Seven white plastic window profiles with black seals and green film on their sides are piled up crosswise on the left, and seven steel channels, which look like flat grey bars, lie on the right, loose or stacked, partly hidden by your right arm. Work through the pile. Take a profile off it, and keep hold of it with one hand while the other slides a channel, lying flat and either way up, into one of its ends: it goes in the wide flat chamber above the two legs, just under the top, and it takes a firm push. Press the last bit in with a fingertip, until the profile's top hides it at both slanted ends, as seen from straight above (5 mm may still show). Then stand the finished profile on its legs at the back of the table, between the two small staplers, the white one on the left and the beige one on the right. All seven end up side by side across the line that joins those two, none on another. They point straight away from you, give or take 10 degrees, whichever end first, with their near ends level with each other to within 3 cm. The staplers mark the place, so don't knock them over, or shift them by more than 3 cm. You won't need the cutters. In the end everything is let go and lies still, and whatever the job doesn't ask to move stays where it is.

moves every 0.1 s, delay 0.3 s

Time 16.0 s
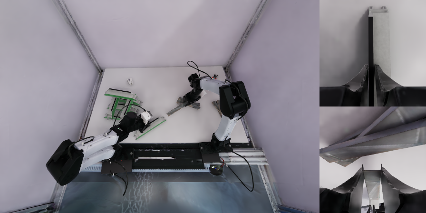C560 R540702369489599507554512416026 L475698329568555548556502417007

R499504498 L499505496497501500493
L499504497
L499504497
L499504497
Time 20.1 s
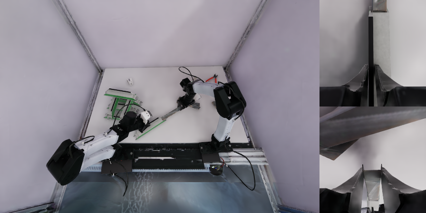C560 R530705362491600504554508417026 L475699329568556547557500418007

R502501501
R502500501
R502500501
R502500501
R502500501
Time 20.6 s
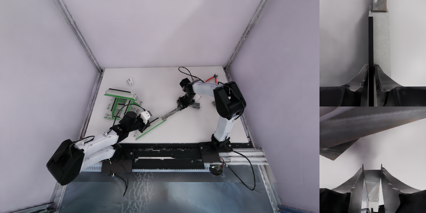C560 R530705362492600504555508417026 L475699329568556547557500418007

R502500501
R502500501
R502500501
R502500501
R500500500499500498490
R498499499498500496490
R496499498498500495490
R494498499497500495490
R493500497495501495490
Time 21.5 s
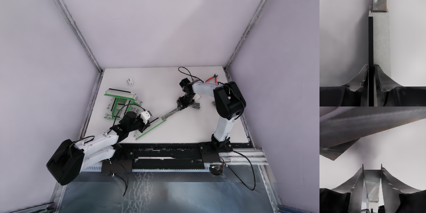C560 R530705363493600505555508417026 L475699329568556547557500418007

R491501495494502495490
R487501492494502496490
R483500488494502497490
R475499483495502499490
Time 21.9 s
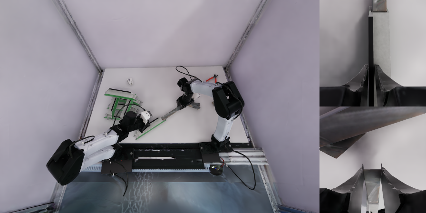C560 R530704363499600505557505418026 L475699329568556547557500418007

R470499478495502501490
R465498475495503502490
R464498474495503503490
R464498475495504503490
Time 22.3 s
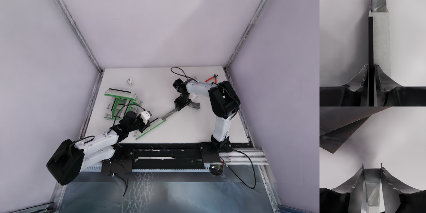C560 R525705360505600505558501419026 L475699329569556547556500417007

R466498476494504503490
R471498480493504504490
R473498483493502506490
R477497486492502508490
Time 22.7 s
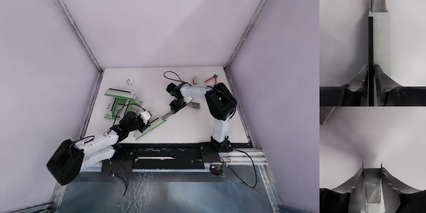C560 R518705355509599507558501418026 L475699329569556547556500417007

R480497489492502508490
R491499497491502510514
R501501504490502511513
R515504514489502514512
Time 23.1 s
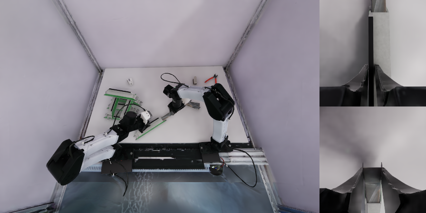C560 R516706353510599507557500418026 L475699329569556547556500417007

R531507524490501513500
R535509524491500512500
R529508518492498511500
R513506507493496509500
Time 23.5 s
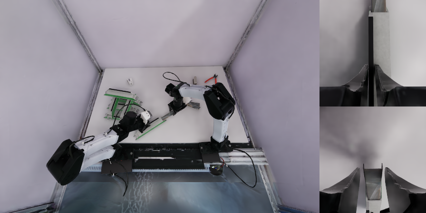C560 R518706355504600502556499417037 L475699329569556547556500417007

R502504500494496508500
R496502496495497507500
R495500496496498507500
R495499497497499506500
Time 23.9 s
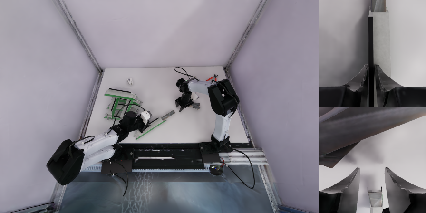C560 R529708362500600497554498416037 L475699329569556547556500417007

R496499497497499506500
R497500498497500505500
R498500498498500503500
hold
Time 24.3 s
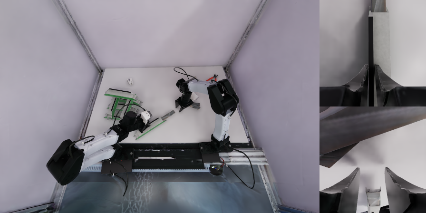C560 R528708362497600496556498417037 L475699329569556547556500417007

R501502499
R501501500
R501501500
hold
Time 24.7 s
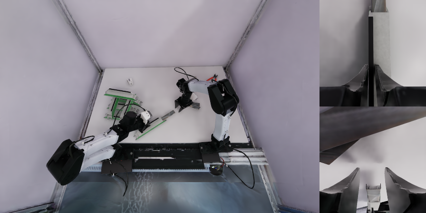C560 R527708361494600494557499418037 L475699329569556547556500417007

hold
hold
R498501498500501500462
R495502496500501500462
R491502493500501500476
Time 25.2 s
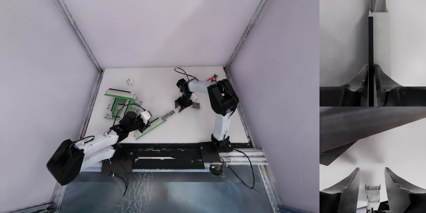C560 R527708361494600494557498418037 L475699329569556547556500417007

R487501491
R482500489
R479499487
R474495483498500503500
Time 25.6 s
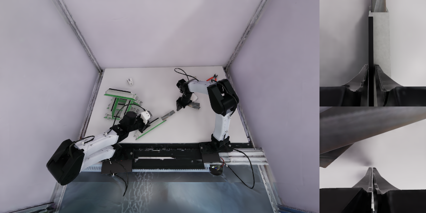C560 R527709360494600493556498417000 L475699329569556547556500417007

R470492480495500507500
R466489477493500510500
R463486476492500512500
R459486474493499512500
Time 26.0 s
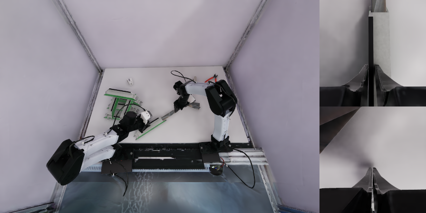C560 R521709356493599492557498418000 L475699329569556547556500417007

R456487472494499511500
R456488474496499509500
R457489475497500508500
R457489477497500508500
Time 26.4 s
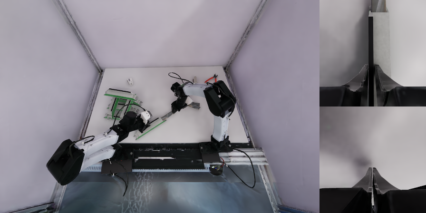C560 R517709353490599489557497418000 L475699329569556547556500417007

R458489478498501508500
R457489479498501508500
R457489480498501508500
R456489480498500508500
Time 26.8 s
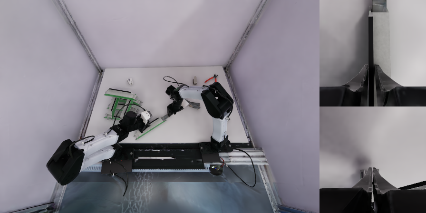C560 R508708346488599488558497419000 L475699329569556547556500417007

R455489480499500508500
R459487484498500509500
R461485485497499511500
R489488501501499503500
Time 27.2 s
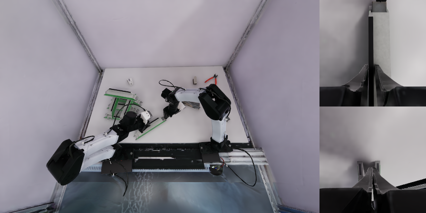C560 R502709342489599489557497418000 L475699329569556547556500417007

R517492517506501495500
R523490522506500495500
R527488525505500496500
R521487520504500498538
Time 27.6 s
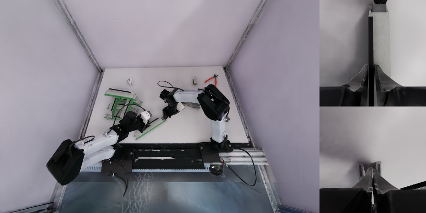C560 R502709342490599489556497417000 L475699329569556547556500417007

R511486511504498499538
R502486503504497500531
R498486501504497500500
R498486501503498500500
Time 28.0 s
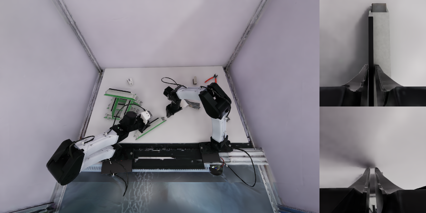C560 R510710349494599491554496416036 L475699329569556547556500417007

R498486501503498501500
R497487501503498501500
R496490502503499501500
R496495501
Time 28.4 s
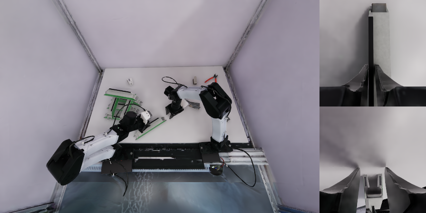C560 R510709348495600492555496416037 L475699329569556547556500417007

R498499501
hold
hold
hold
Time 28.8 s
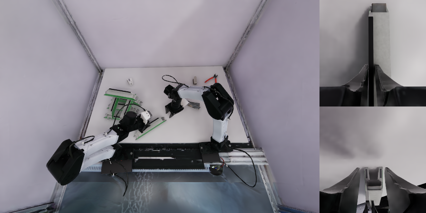C560 R509706349494600494556499417037 L475699329569556547556500417007

hold
R497500497498500502462
R494499494496501503463
R489499491497501503476
R485499488497501503500
R481500485498501503500
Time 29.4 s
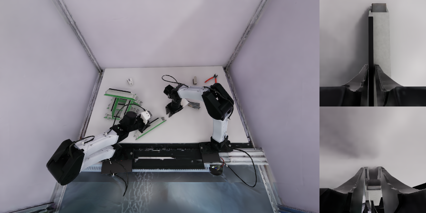C560 R509706349494600494556499417000 L475699329569556547556500417007

R480500485499501503500
R480501487500502503500
R480501489500502503500
R475498488498502507500
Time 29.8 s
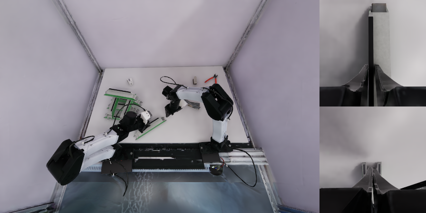C560 R506706346493600493557499418000 L475699329569556547556500417007

R470495487497501510500
R465492485495501514500
R457489481494499517500
R454488479494498518500
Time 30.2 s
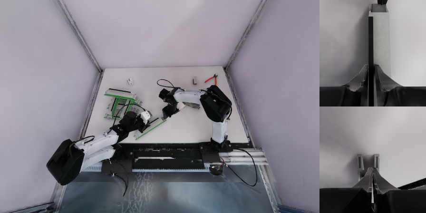C560 R503706342493600494557499418000 L475699329569556547556500417007

R455488478495498518500
R456487479493497519500
R453484477493496521500
R450482476492495523500
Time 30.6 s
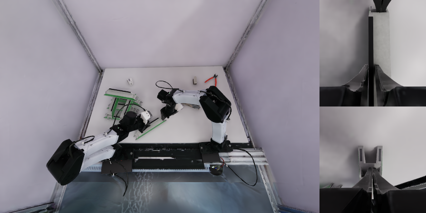C560 R499705340490599494557501418000 L475699329569556547556500417007

R448481474491494524500
R481487494495497512500
R515494513498500500500
R519477516498500499500 L500494501
R522460516498501498500 L500488501
R515452509 L500482501
